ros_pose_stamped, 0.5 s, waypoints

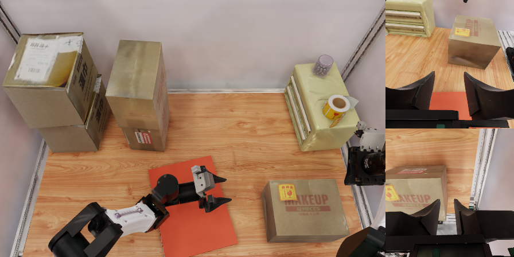R 295 -462 191, 29 6 -96, -3 -100 -7, 30. L 282 -96 144, 21 -98 -4, -98 -21 3, 57. Camera -6 -5 1027, 49 1 -87, 0 -100 -1
right_pose: {position: {x: 0.2953, y: -0.4622, z: 0.1911}, orientation: {x: -0.989, y: 0.019, z: -0.145, w: 0.033}}
right_gripper: {position: 0.0302}
left_pose: {position: {x: 0.2824, y: -0.0960, z: 0.1445}, orientation: {x: 0.567, y: -0.443, z: 0.534, w: 0.444}}
left_gripper: {position: 0.0572}

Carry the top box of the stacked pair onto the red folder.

right_pose: {position: {x: 0.3380, y: -0.3996, z: 0.2186}, orientation: {x: -0.973, y: 0.072, z: -0.182, w: 0.119}}
right_gripper: {position: 0.0392}
left_pose: {position: {x: 0.3044, y: -0.0352, z: 0.1655}, orientation: {x: 0.571, y: -0.432, z: 0.550, w: 0.430}}
left_gripper: {position: 0.0480}
